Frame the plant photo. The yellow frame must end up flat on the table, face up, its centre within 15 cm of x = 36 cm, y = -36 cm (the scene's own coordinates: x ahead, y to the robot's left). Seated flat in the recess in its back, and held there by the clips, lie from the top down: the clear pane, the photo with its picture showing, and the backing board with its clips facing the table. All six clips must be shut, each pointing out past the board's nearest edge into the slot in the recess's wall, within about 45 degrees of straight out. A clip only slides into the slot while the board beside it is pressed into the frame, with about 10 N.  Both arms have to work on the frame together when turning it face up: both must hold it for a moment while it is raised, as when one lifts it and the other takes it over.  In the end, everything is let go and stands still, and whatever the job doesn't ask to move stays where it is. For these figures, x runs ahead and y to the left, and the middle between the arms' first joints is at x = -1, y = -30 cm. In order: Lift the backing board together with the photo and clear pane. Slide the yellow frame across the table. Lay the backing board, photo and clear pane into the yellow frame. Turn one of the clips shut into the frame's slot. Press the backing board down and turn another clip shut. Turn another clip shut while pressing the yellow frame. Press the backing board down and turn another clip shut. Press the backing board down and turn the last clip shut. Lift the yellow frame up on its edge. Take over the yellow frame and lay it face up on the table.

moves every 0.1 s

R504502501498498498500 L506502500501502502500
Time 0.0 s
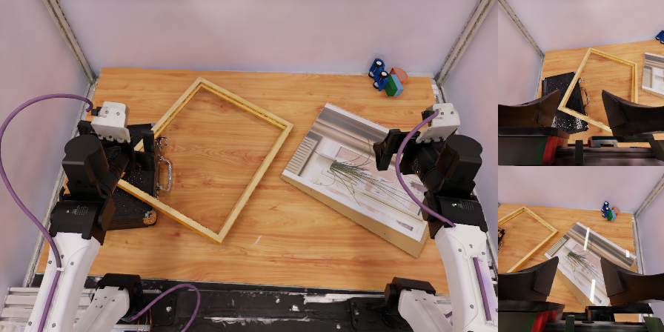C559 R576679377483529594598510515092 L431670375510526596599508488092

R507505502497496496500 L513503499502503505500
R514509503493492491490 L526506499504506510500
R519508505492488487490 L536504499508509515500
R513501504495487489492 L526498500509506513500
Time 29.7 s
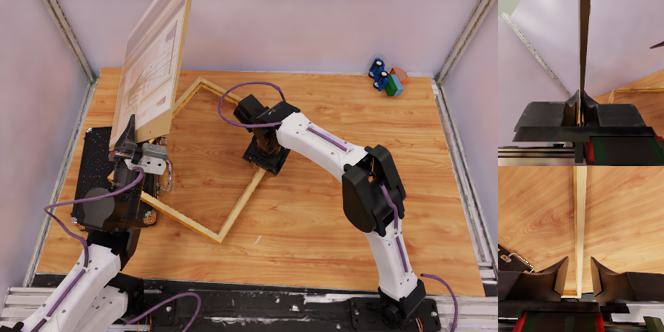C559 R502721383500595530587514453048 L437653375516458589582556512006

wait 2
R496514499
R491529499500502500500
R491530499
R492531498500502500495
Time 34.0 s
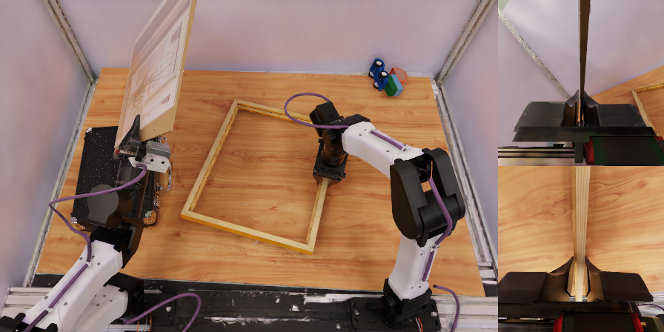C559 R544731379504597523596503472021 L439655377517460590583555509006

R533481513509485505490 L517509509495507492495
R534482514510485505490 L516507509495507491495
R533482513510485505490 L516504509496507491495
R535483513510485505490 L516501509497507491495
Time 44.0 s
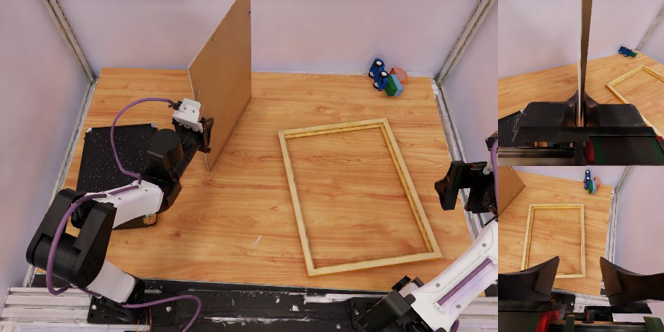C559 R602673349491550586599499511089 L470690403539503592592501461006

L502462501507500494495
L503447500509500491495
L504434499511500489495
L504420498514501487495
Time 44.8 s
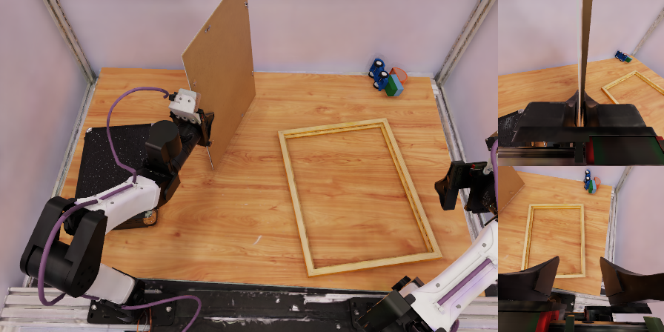C559 R602673349491550586599499510089 L471684403538505592592493462006

L504425497517501487495
L503424498518501487495
L502427497519500490495
L505419495519502486495
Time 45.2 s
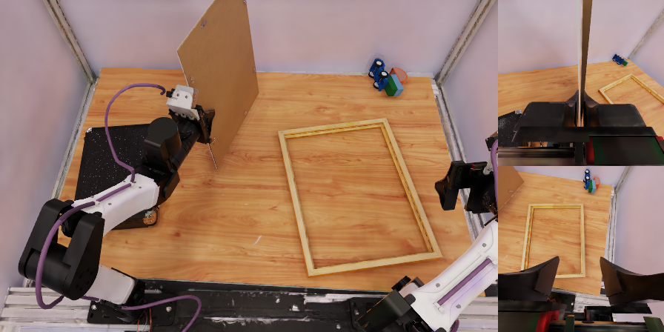C559 R602673349492550586599499510089 L471682403538504592592488462006

L505423495518502487495
L505424496518502487495
L504428495519501489495
L509432493515504485495
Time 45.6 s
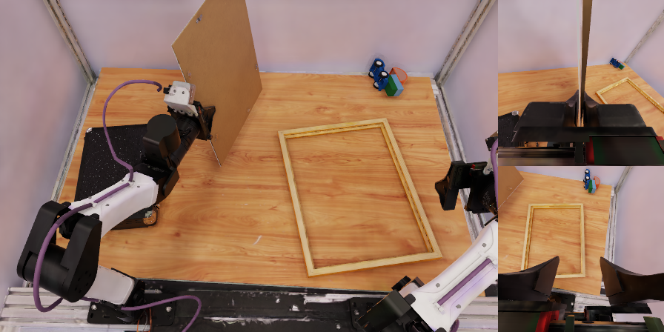C559 R602674349492550586599499510089 L472679404538502592591484462006

L513433490511507479495
L518432488508509474495
L521431486507511470495
L518431488510509476495
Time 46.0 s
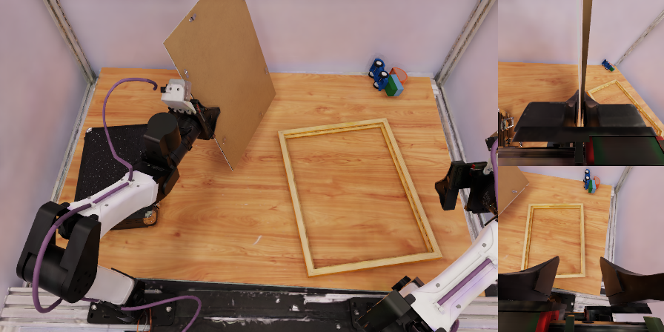C559 R602674349492550586599499510089 L475678402542505591586466462006

L519431487509510475495
L520432487508511474495
L522431486507512471495
L523431485506512469495
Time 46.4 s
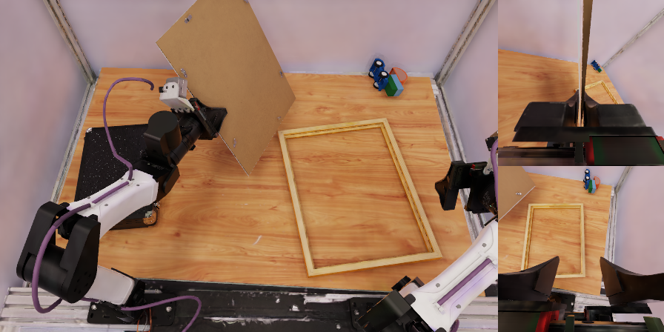C559 R602674349492550586599499510089 L479677400548505588576447462006

L525435484505513469495
L528439484503514470495
L534450482501516474495
L539460480499518477495
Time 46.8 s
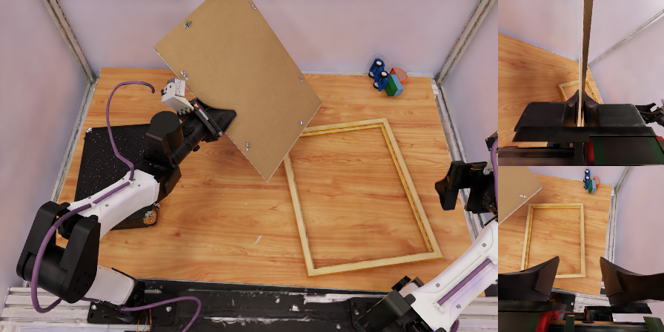C559 R602674349492550586599499510089 L485676397555505583560428465006

L532462485503515483495
L533470484501515485495
L534474485500516485495
L528469488503513486495
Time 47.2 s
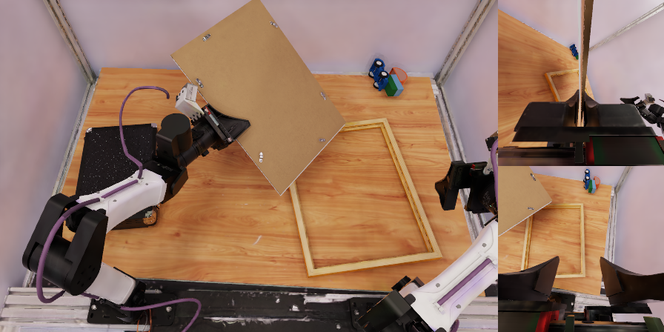C559 R602673349492550586599499510089 L494681392565511575549418469006

L532473486501515486495
L535474485500516485495
L530467488503513486495
L534470487502515485495
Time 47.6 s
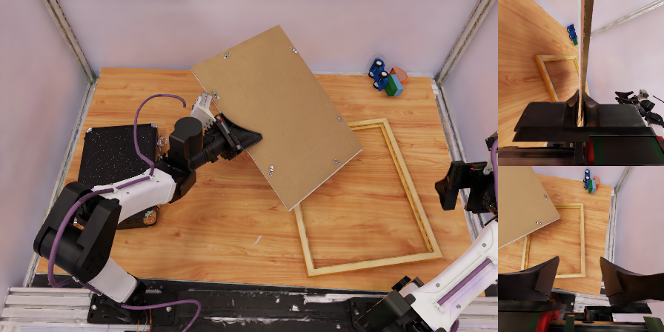C559 R602673349492550586599499510089 L501689388573518566541412478006

L537470486501516484495
L531464490505514485495
L534467488503515484495
L536468486502517483495
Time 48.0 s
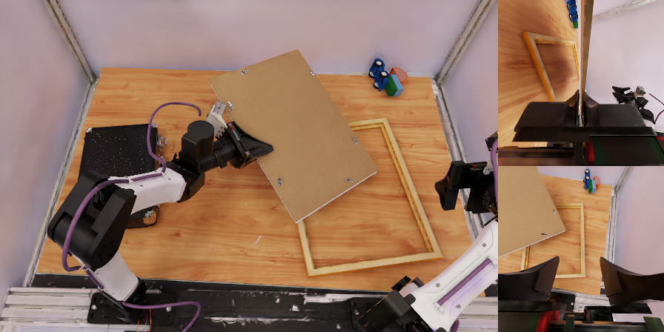C559 R602673349492550586599499510089 L508695384580523555535407488006

L532462490505514483495
L535467488504516485495
L536471486503518487495
L532467489505516488495
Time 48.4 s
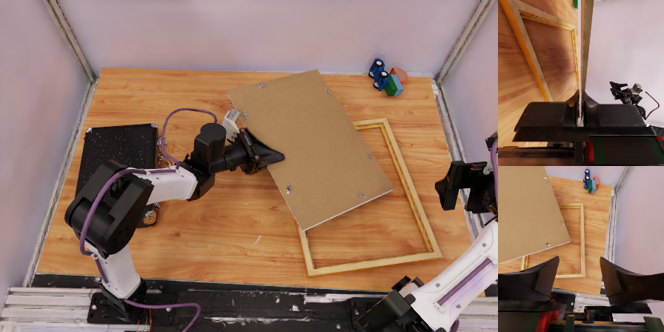C559 R602673349492550586599499510089 L516701381586525544530405496006

L534474487504518490495
L533478485502519491495
L531478488503518492495
L529483487502517493495
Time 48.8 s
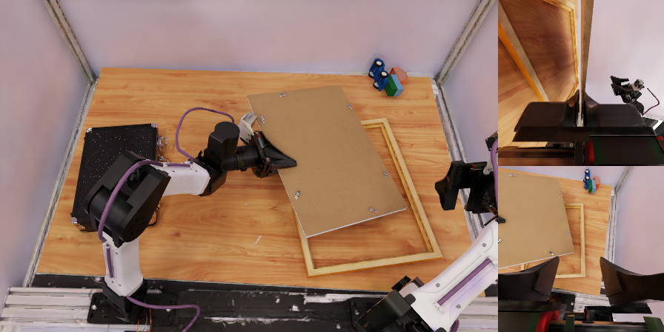C559 R602673349492550586599499510089 L523705378591526531528404500006

L525484486502515494495
L523483487502514494495
L521481489502513494495
L518479490503511493495
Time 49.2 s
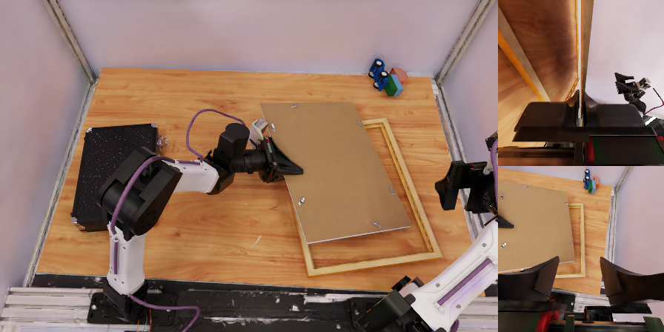C559 R602673349492550586599499510089 L527710376593529522529404504006

L516475492505510493495
L514475493505508493495
L514475494506508493495
L514475494506507493495
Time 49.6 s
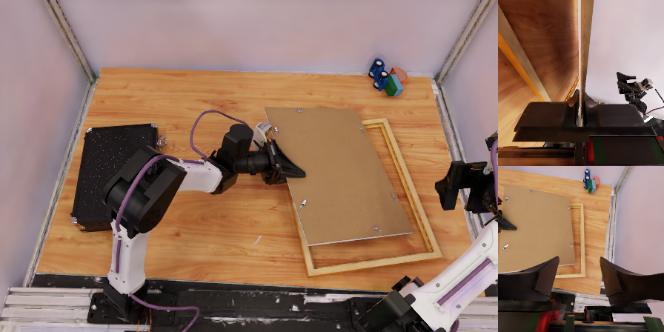C559 R602673349492550586599499510089 L529712375593531519530405506006

L514477494506507493495
L514476494506507493495
L513476495506506493495
L511475495506506493495
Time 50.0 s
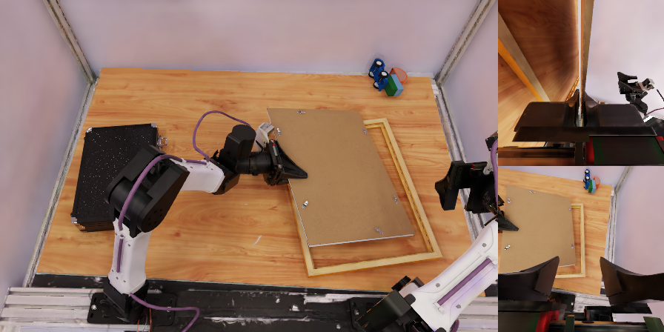C559 R602673349492550586599499510089 L530712374593531519530405506006

L510475495506506493495
L509475495506506493495
L509475495506506493495
L509476496506505493495
L507478498506504494495
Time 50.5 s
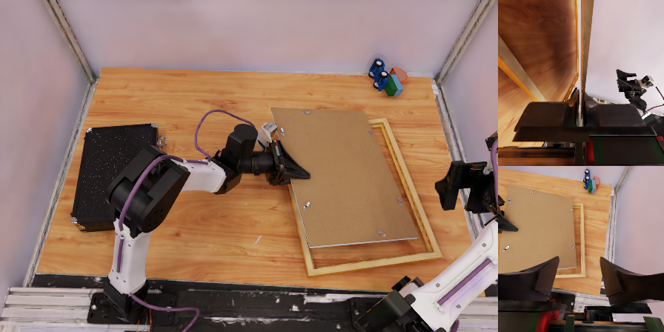C559 R602673349492550586599499510089 L532710373595528515528404504006

L504482500505502495495
L501487502504501496495
L499493502503500498495
L499496502
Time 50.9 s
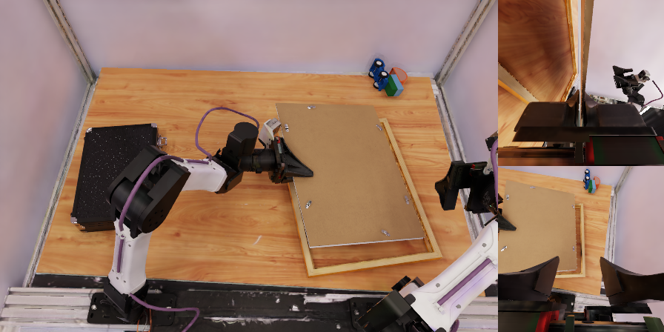C559 R602673349492550586599499510089 L533707373596524514524403500006

L498498503
L498499502
L499499502
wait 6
L501501498499499501495
L503504494498500501495
L504507492
L504510491497500502495
L504512490497500502495
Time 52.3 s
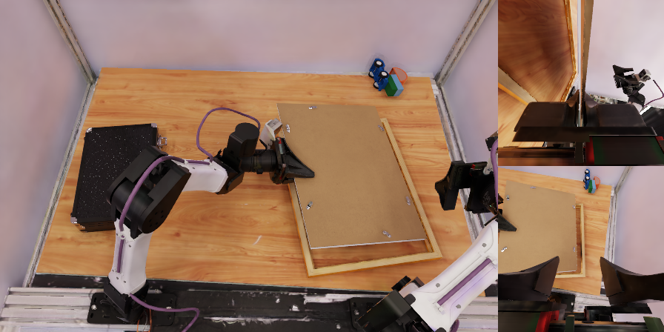C559 R602673349492550586599499510089 L534706372596524513524403500006

L503514490497500502495
L502516492497499503495
L500519494496499502495
L499522495496499502495
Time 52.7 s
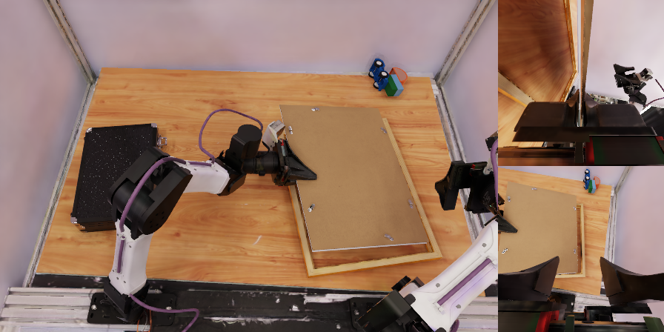C559 R602673349492550586599499510089 L535707370596524513524403500006

L499521495496499502495
L498522495496499503495
L498523495496499503495
L498524494495499503495
L498524494495499503495
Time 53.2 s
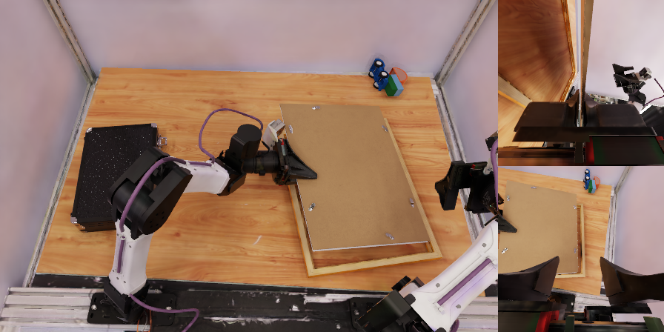C559 R602673349492550586599499510089 L535706371597523513523403499006

L498524494495499504495
L498523495495499504495
L499519496496499503495
L499511498497499502495
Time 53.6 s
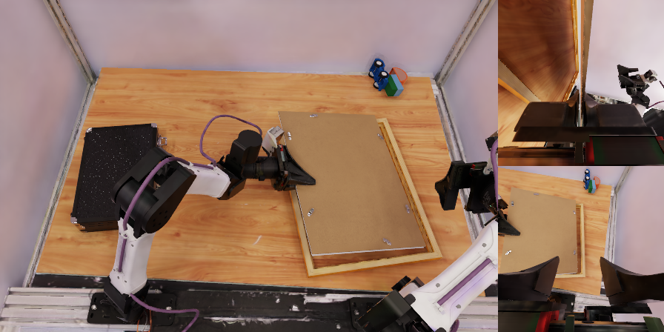C559 R602673349492550586599499510089 L535712369596526513526404503006

L499503500
L500497501
L501495501
L501495501
L500496501
L501496501
L501496501
L500496501
L500496501
L501496501
L500496501
L501496501
L501496501
L501496501
L501496501
L501496501
L501496500
L502496499
L502496498501501499495
L503496497
L503496497
L503497497
L502497497
L502497498
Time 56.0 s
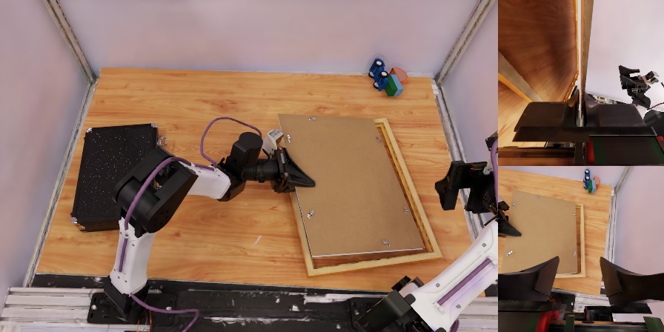C559 R602673349492550586599499510089 L535713369595527513527404503006

L502497498
L502497498
L502498498
L501497499
L501498500
L500498500
L500498501
L500498500
L500498500
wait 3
L501498499
L501499498500501500495
L502499497
L502499498
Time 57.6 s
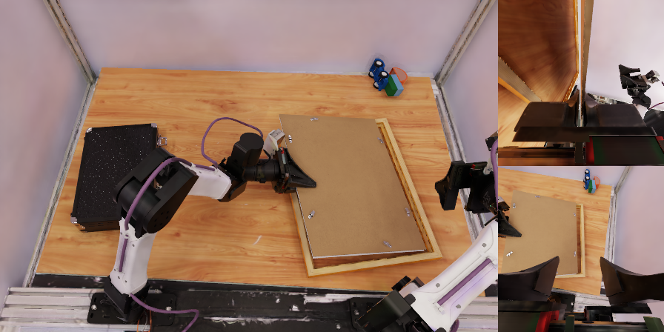C559 R602673349492550586599499510089 L535712368596527512526404503006

L501499498
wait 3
L500501499503501501495
L500501499505502501495
L500502499508503501495
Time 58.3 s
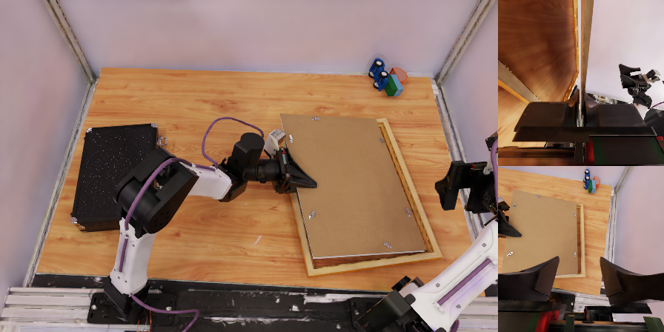C559 R602673349492550586599499510089 L536712368596526512526404501006

L499503499509503502495
L499503499509503502495
L499504498508503502495
L499503498506502501495
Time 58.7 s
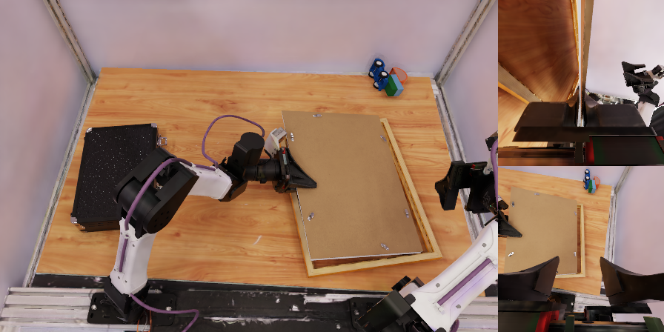C559 R602673349492550586599499510089 L536712368596526512527404495006

L499502498504502501495
L501502495503502501495
L503502492502503501495
L505502490502503501495
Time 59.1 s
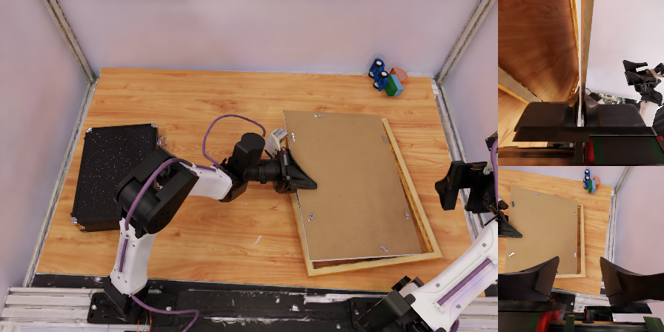C559 R602673349492550586599499510089 L536713367596526511527404492006

L505501489501504501495
L504501491501503501495
L504501491501503501495
L505507492
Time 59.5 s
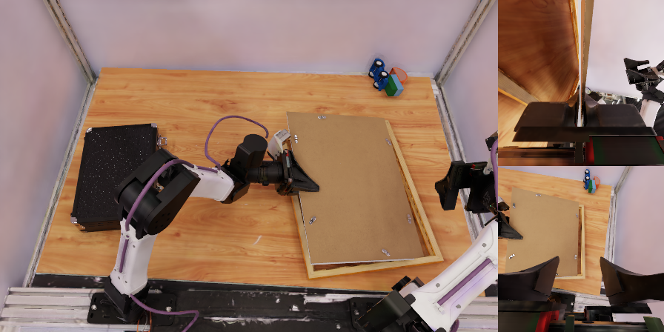C559 R602673349492550586599499510089 L537713366596526510527404492006

L506513493
L506518494500501501495
L505522496499500500495
L505527498496499501495
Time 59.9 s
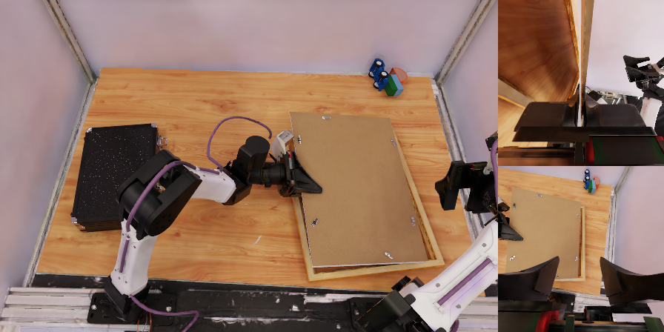C559 R602673349492550586599499510089 L539712364597524509525404489006

L504533499493499502495
L503535500491498503495
L502534500490498503495
L501529500491498502495
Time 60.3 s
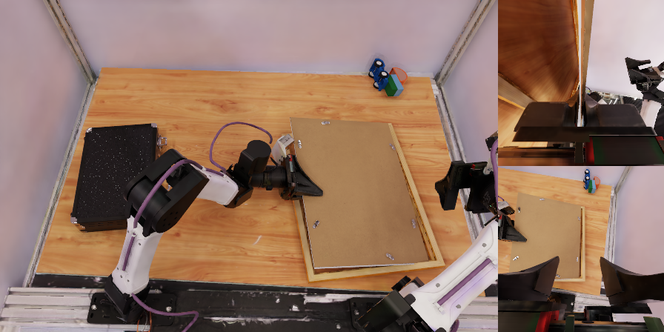C559 R602673349492550586599499510089 L540716364597524509525403494006

L500526499491498501495
L499525499492498501495
L498525499492498502495
L499525499493498502495
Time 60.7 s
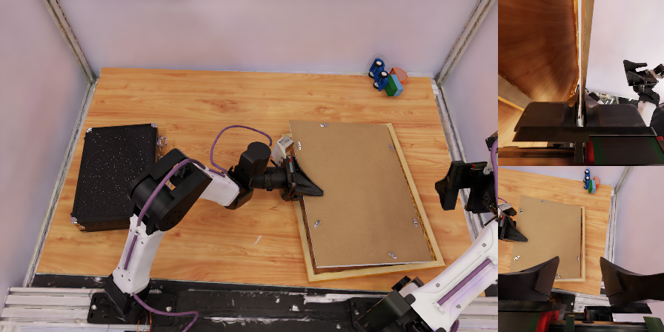C559 R602673349492550586599499510089 L540717364597523509523403499006

L500526499494498502495
L502526501495498502495
L504526503496498502495
L504524504496498502495
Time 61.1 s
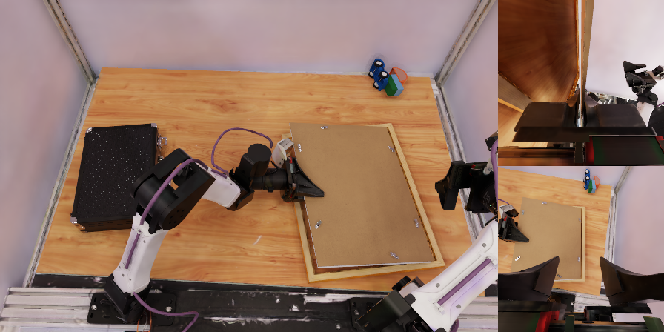C559 R602673349492550586599499510089 L541718364597522509522403501006

L504519506497498502495
L504514507498498501495
L502514506498498502495
L501517505497498502495
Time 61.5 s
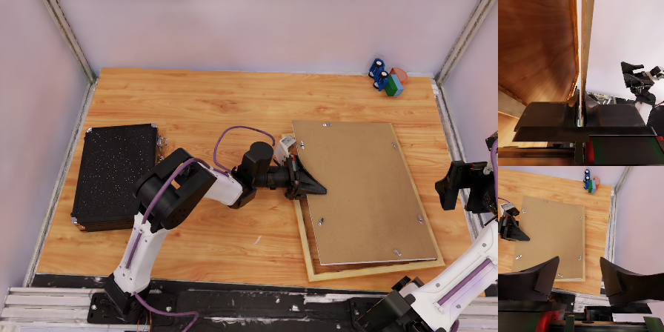C559 R602673349492550586599499510089 L542716366597520509520402500006

L499521503497498503495
L499522502496498503495
L499522502497498503495
L499522502497498503495
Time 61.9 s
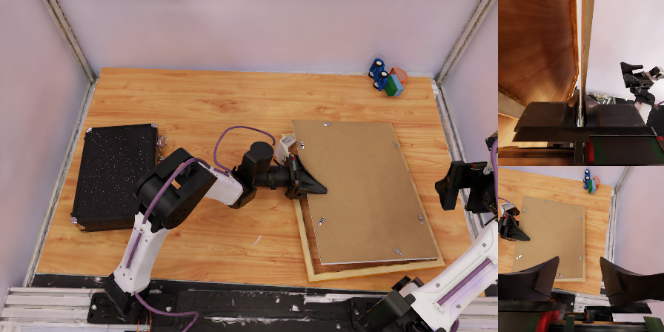C559 R602673349492550586599499510089 L542717366597520509520402501006

L498521502497498504495
L498515502498498503495
L498511502497498503495
L498510502497499503495
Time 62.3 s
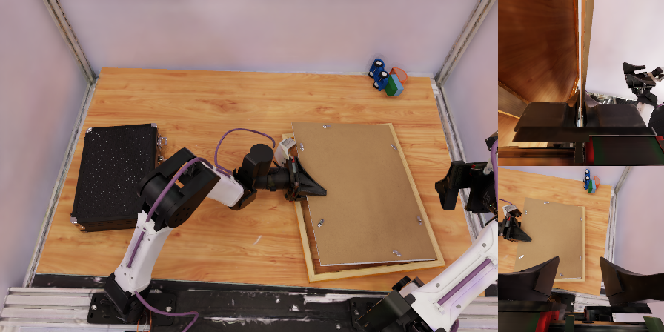C559 R602673349492550586599499510089 L543719366597520509520402501006

L498510502497499503495
L498509501497499503495
L498508500497499503495
L498508500497499503495
L498508500497499503495
L498507499497499503495
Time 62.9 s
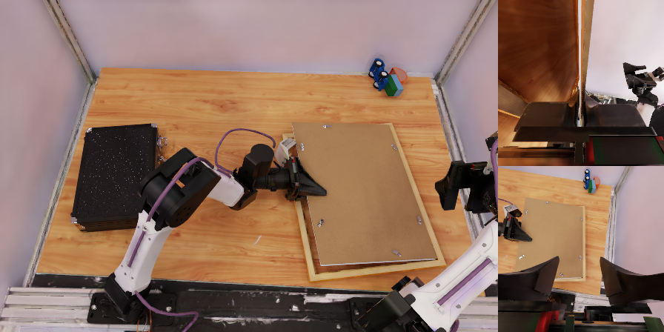C559 R602673349492550586599499510089 L543720366597521509521402500006

L498507499497500503495
L498507499497500502495
L498506499497499502495
L499506498497500502495
L499506498497500502495
L498505499497500502495
L499505499497500502495
L499505498497500502495
